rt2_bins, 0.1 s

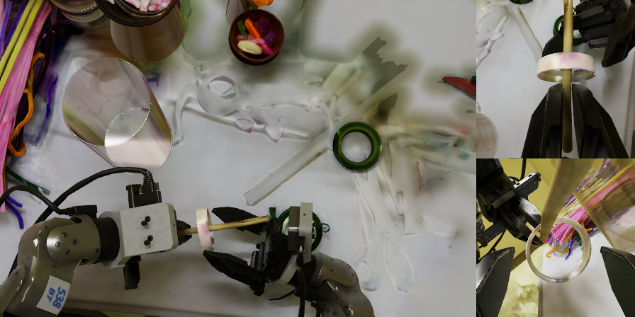R 193 25 104, 35 90 26, 76 -11 -64, 68. L 193 66 124, 12 -74 -66, -99 -17 2, 7. Camera 166 15 864, 16 -2 -99, 2 -100 2

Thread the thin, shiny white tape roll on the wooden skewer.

0 128 126 128 128 128 128 1 128 128 128 128 128 128 255
